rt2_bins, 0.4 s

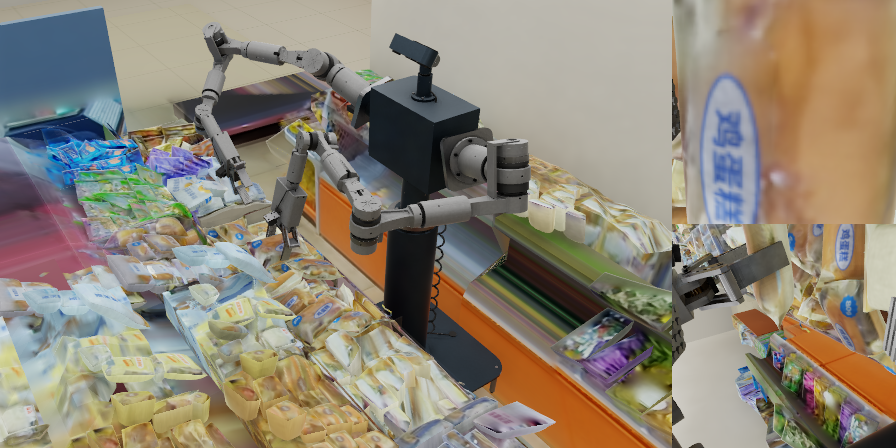R 409 -188 258, 4 91 -42, -14 -41 -90, 80. L 429 -1 188, 24 -8 -97, -6 -100 6, 81. Camera 1116 1302 1274, -46 -68 -56, -83 56 0

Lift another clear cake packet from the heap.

0 128 128 128 128 128 128 0 128 126 131 126 129 128 1
